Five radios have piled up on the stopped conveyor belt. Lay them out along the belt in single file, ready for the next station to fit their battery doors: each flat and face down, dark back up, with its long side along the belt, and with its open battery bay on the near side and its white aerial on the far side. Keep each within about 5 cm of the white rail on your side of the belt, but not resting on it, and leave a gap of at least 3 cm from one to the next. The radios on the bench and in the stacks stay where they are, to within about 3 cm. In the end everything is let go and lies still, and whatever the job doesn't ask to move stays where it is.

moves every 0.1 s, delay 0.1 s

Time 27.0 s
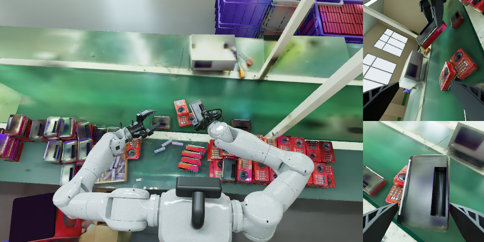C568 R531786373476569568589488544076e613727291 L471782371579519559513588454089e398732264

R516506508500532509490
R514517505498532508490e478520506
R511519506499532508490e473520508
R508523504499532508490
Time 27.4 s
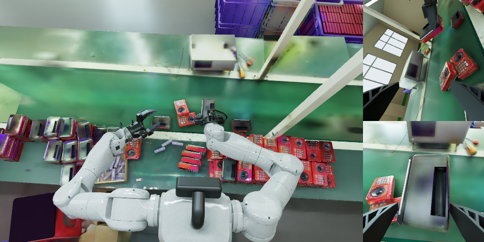C568 R538789376502568574600500497076e606735292 L471781371579518559514588454089e398732264

R507525503498532509490
R505525503499532509490
R504525503499533508490
R503526501498533508490
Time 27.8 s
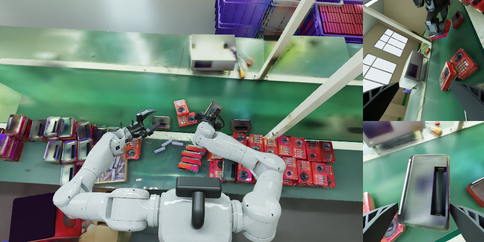C568 R542799377528570566587511451076e592744295 L471781371579518559514588454089e398732264

R502525501499532508490
R502525501499532508490
R502525501499533508490e469463539
R510516510501532503490e462479523
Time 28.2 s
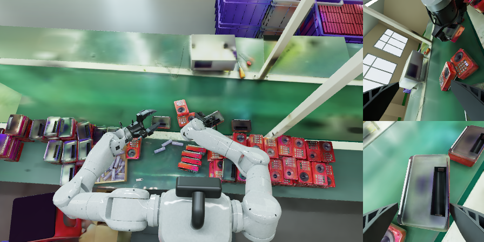C568 R542811376545577545552519417076e577744301 L471781371579518559514588454089e398732264

R504522504500532505490
R500523501499527506490
R500522500499521505490
R501518499500511502490
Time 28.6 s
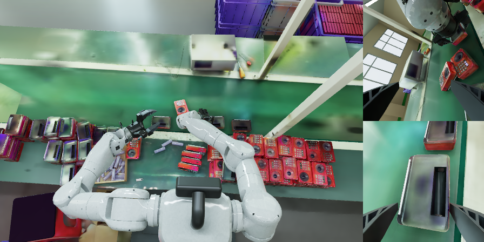C568 R544820378554580525513522403076e562740307 L471781371579518559514588454089e398732264

R500514499500503501490
R500508499
R501503500
R501503500
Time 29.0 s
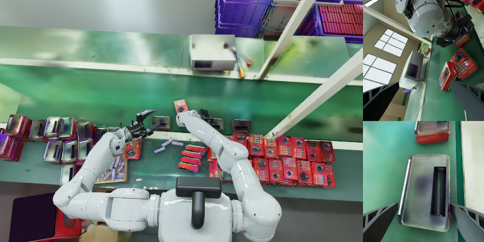C568 R544824378554581522506522403076e557741306 L471781371579518559514588454089e398732264

R501503500
R501503500
R501503500
R501503499
R501502500
R501502500500500500514
R500502499500500500514
R490486495500499500512
